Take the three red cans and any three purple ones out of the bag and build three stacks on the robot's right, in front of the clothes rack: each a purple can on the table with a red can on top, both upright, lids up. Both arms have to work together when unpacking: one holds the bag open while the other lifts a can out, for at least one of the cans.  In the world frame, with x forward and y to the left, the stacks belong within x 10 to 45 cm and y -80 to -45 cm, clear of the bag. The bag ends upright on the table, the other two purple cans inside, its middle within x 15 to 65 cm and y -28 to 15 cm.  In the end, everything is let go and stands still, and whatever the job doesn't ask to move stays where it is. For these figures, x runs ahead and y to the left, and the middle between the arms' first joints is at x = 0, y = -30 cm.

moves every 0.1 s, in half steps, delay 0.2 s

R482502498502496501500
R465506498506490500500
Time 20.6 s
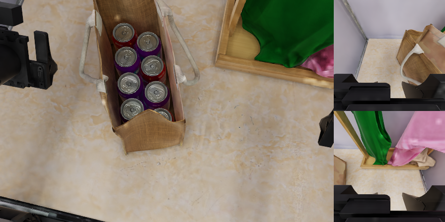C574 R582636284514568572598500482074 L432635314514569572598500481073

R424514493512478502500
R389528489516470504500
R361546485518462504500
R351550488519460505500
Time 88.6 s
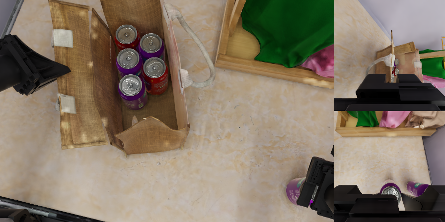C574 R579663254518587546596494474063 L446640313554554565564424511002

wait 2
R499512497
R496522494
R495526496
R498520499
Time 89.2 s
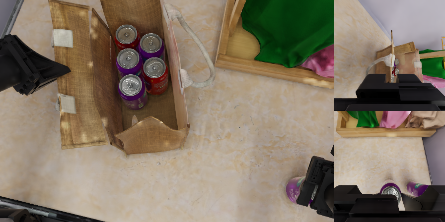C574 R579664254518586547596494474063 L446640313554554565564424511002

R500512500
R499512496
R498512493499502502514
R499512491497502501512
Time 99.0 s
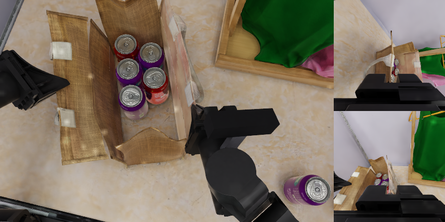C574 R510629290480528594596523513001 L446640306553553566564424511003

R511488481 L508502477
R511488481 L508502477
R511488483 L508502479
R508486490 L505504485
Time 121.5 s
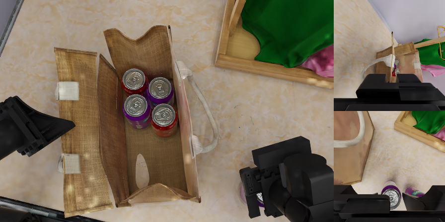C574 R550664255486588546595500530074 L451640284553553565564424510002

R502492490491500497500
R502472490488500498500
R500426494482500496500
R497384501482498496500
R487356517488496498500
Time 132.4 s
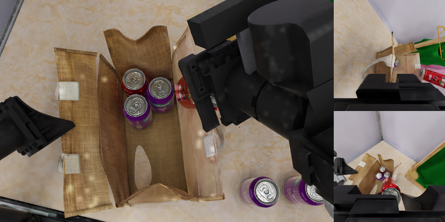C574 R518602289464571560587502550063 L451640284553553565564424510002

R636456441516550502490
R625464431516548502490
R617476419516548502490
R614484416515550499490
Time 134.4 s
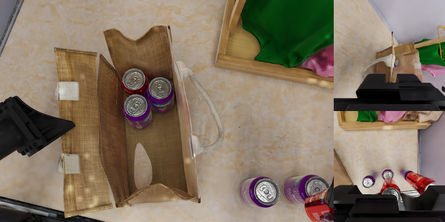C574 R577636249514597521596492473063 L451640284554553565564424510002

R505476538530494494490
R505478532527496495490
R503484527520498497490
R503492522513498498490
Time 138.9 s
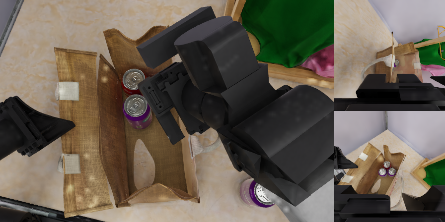C574 R502616288463578550580500560074 L451640284554553565564424510002

R392558563516500514500
R421596565508504507500
R453636566498506499500
R468648565497508497500
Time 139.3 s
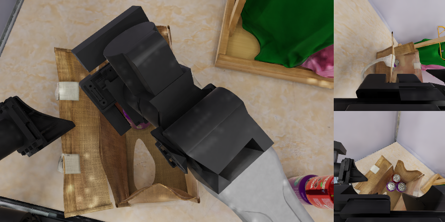C574 R482620293452570553574500567074 L451640284554553565564424510002

R480620584498512499500
R490594603502518501500
R497568612505522504500
R503548608507522505500
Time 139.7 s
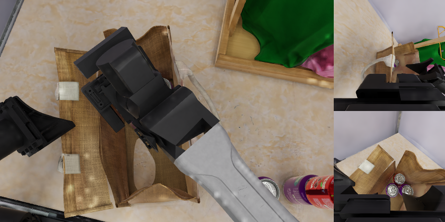C574 R477642299456574550575500566074 L451640284554553565564424510002

R500528577508516507500
R495522549508512507500
R493514530507508505500
R495516519503506503500
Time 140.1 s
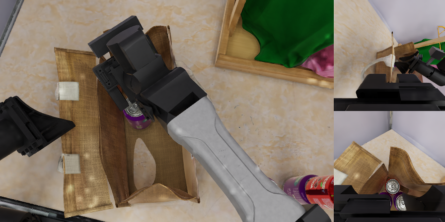C574 R479651311459574553579500561074 L451640284554553565564424510002

R501516515500506500500
R502516513500506500500
R502518511498506499500
R502518511498506499500
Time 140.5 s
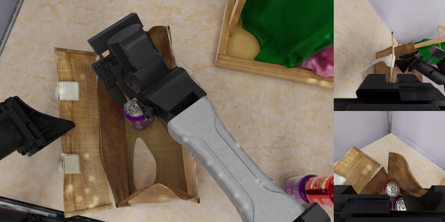C574 R478651313458572555580500561074 L451640284554553565564424510002

R503518510498506499500
R504518508
R504516506
R503512503
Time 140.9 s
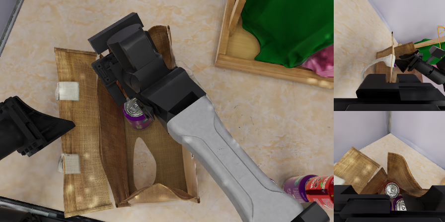C574 R477652314458572556580500559074 L451640284554553565564424510002

R504508501
R504506501
R503504499
hold
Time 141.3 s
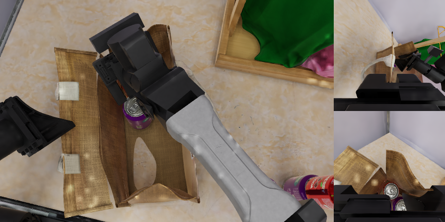C574 R478653314459572557581500558074 L451640284554553565564424510002

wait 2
R497514509
R495528519
R494546521
R494552517
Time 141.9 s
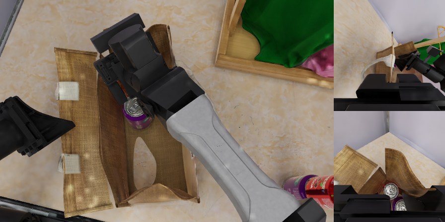C574 R478654315460572556581500558074 L451640284554553565564424510002

R494544511
R492536505
R491518507
R492506505
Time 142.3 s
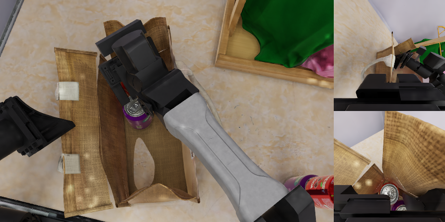C574 R478663317461574555582500557074 L451640284554553565564424510002

R492498504
R493498502
R493498502
R493498502
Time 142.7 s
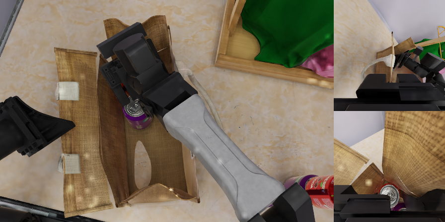C574 R478665317461573556582500557074 L451640284554553565564424510002

R495498502
R495498502
R496498501
R496498501
R497498501
R498498499
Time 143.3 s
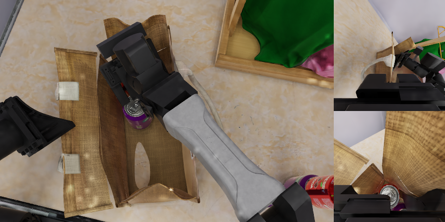C574 R478665318461572557582500557074 L451640284554553565564424510002

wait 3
R498498499500498500460
R498498499500498500460
R501498498501500498460
R503498499501500498460
R502500501501500498460
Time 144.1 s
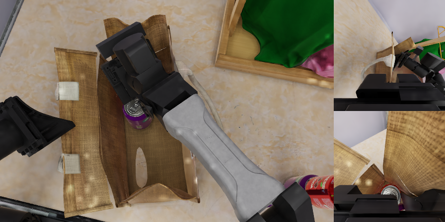C574 R477665318460572556582500558063 L451640284554553565564424510002

R500478500
R499458502502500501490
R498412506508500503490
R497366508511500506490
R495318509520500514490
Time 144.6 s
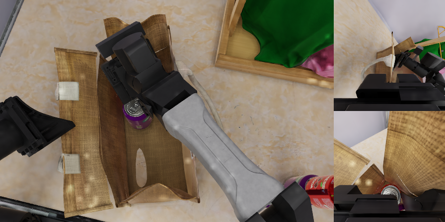C574 R477664318460573556582500558063 L451640284553553565564424510002

R494282511529500519490
R499268496534500523490
R506260479537498526490
R515264454539498527490
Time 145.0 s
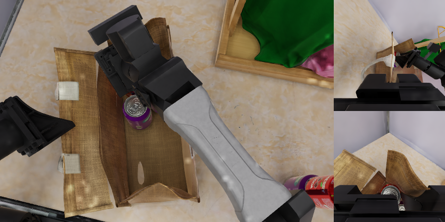C574 R477649318459571556581501559063 L451640284553553566564424510002

R527246433540496530490
R538218418545496534490
R547210406547496534490
R567242405538502529490
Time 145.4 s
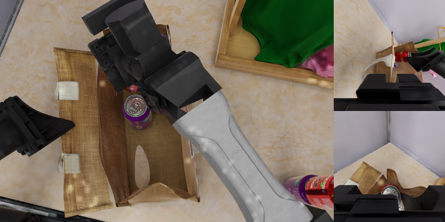C574 R478632314455565561580500560063 L451640284553553566564424510002

R587284408528506523490
R621338421516516514490
R650376427507522509490
R685400436501532504490
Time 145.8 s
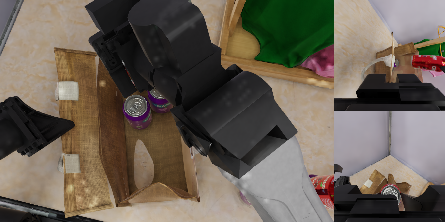C574 R485605304449553567580500561063 L451640284553553566564424511002

R701418439497538501490
R690436429494536500490
R671454416492530497490
R645474393492522497490
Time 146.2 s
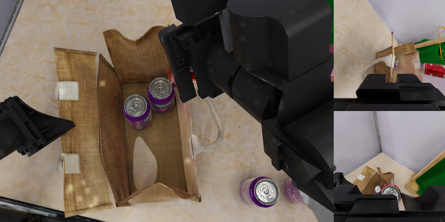C574 R511597299461558572588500547063 L451640284553553566564424511002

R625486380494516498490
R595500356498506499490
R569504346501498503490
R548512339505492504490
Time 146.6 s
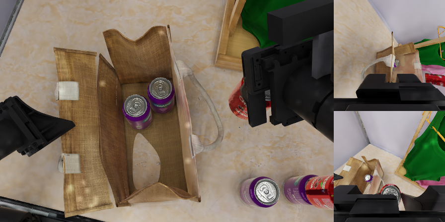C574 R533601290475567570594499534063 L451640284553553566564424510002

R539518342506490507490
R535528351507492505490
R532534360507494505490
R523542396507500505490
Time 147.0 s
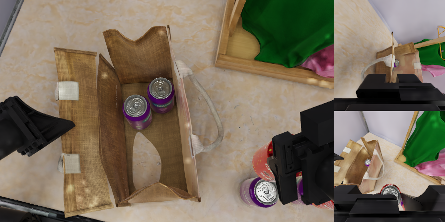C574 R544609266477574563593499536063 L451640284553553566564424510002

R514548426507504505490
R506556462509512505490
R500558487512518507490
R499536508518522509490
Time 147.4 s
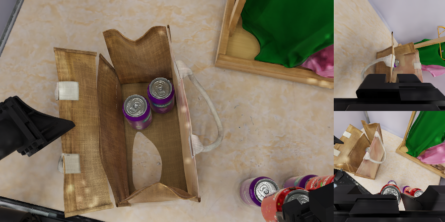C574 R549620247477576561593499537063 L451640284553553566564424510002

R499512519524522511490
R497482525527518512490
R496468522527514512490
R498462518524512511490
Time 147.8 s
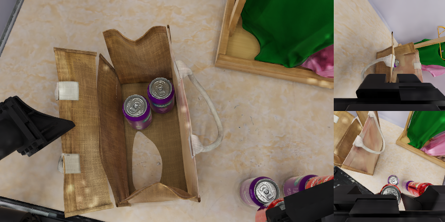C574 R549635243481580557594498534063 L451640284553553566564424510002

R497464514521510512490
R498466510519510511490
R499468508519508511490
R499470508516508508490
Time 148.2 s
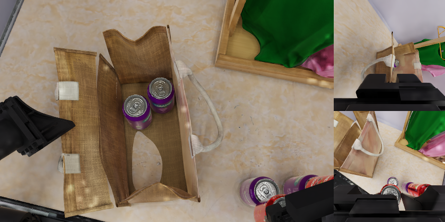C574 R549635244482578560595498532063 L451640284553553566564424510002

R500480506511504506490
R498488506506502502490
R499492504
R499492502
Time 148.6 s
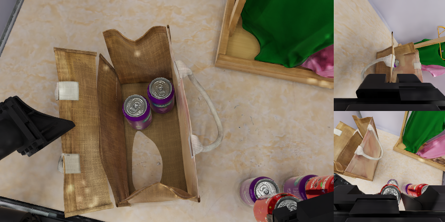C574 R549632245481573565596500529063 L451640284553553566564424510002

R500494500
R500494500
R500494500
R498494499
R498494499
R500494500
hold
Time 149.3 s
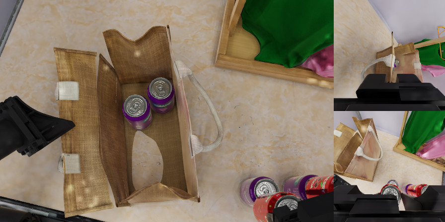C574 R549631245481573566596500528063 L451640284553553566564424510002

hold
hold
hold
hold
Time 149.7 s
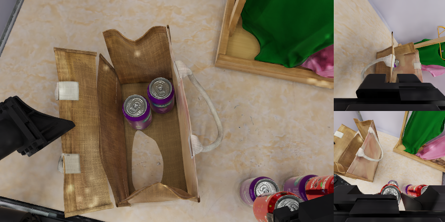C574 R549630245481572567596500528063 L451640284553553566564424510002

R503506510
R503510520
R508518537
R506526549
R500530547497494501490
R494534538496492501490
R492534523493490502490
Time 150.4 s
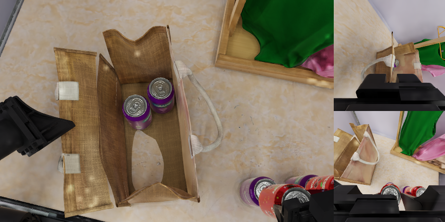C574 R552629249483569570597499524063 L451640284553553566564424510002

R492532510491492501490
R492528504494492500490
R493530502494494500490
R493530502492494499490
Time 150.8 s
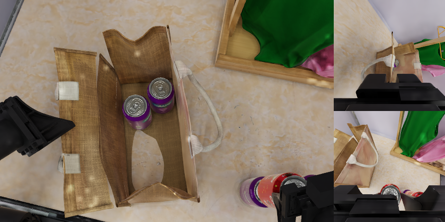C574 R552630253483570569597499525063 L451640284553553566564424510002

R494530500492494499490
R494526498492494499490
R496518501494496500490
R497508501
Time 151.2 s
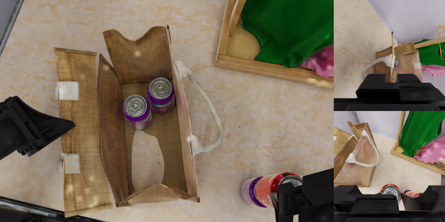C574 R551632254482570569596499526063 L451640284553553566564424510002

hold
hold
hold
R503504499
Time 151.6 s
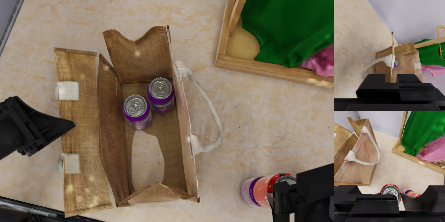C574 R550634254480572566596500529063 L451640284553553566564424510002

R501510498
R501512498
R501512498
R501504498
hold
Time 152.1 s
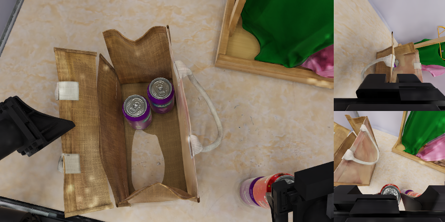C574 R551636254480573566596500528063 L451640284553553565564424510002

R502500494502500501514 L500500500500500500540
R503500492500500500512 L500500500500500500540
R503500492500500500512 L499502502499498502536
R501504492 L497502503499496502514
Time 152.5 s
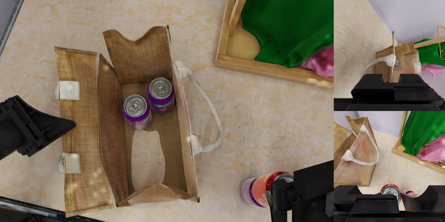C574 R550636255480572567596500528068 L452640284554553565563423510020

R502512488494500498500 L494502504
R502514488492500499500 L494502504
R502514488492500499500 L494502504
R504492482488500498500 L485494501500496506500
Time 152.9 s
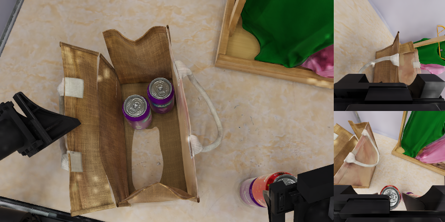C574 R550634255480569569596500528074 L452640283555553565563423510045

R506472477485500495500 L475484499498498510500
R509434469479500492500 L451460493497498520500
R509398469479498492500 L434444489496498528500
R511412470481498493500 L430440483497502531500
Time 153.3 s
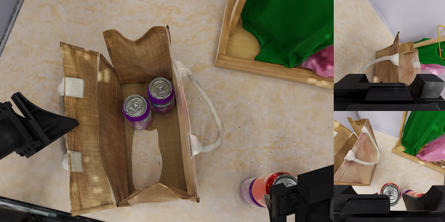C574 R551633253480573566596500529074 L450638283553554565564424511045

R511446464479498492500 L437456475493506530500
R512488462479498492500 L455480471490510522500
R509502469481500495500 L474490473490512516500
R507504481487500495500 L491496478493512508500
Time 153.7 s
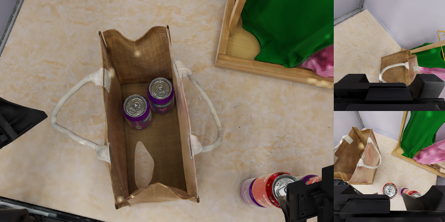C574 R551618252481575563596500529074 L439627283541560568574434513045

R503498491492500497500 L499496485497510503500
R501492496 L502494494500506500500
R503490499 L502492501
R502492501 L503488503505504498500
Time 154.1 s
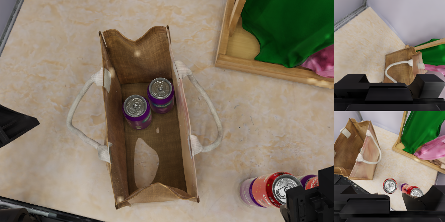C574 R552620249482579558596500530074 L436628280540567563578439515045

L502488505505504498500
L502488505505504498500
L502490505
L501494503
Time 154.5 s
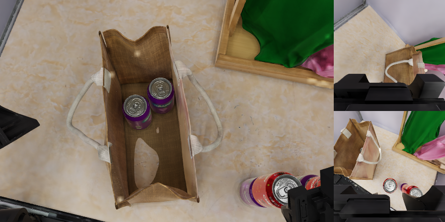C574 R552619249482580558595500530074 L436627280541567562578439514045

L501496503
L499498504
hold
hold
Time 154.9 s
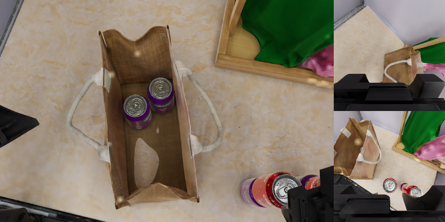C574 R552619249482580557595500530074 L437626280542566563578438513045

hold
hold
hold
hold
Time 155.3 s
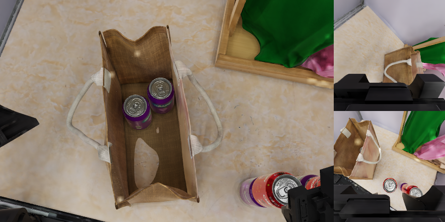C574 R552619249482580557595500530074 L437626280542566563578438513045

hold
hold
hold
hold
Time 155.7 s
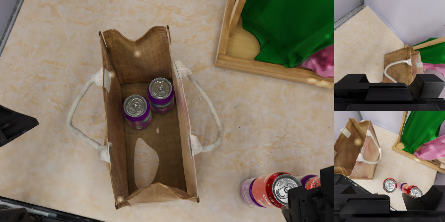C574 R552619249482580557595500530074 L437626280542566563578438513045

hold
hold
hold
hold
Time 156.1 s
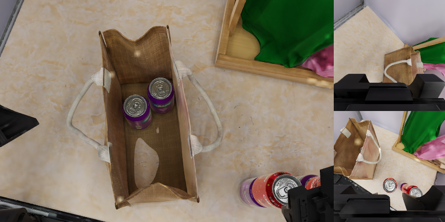C574 R552619249482580557595500530074 L437626280542566563578438513045

done
